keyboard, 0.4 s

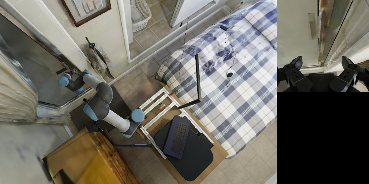R -675 1257 482, -27 78 56, 86 -6 51, 85. Camera 1544, 0 97 23, 100 0 0

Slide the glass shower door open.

-
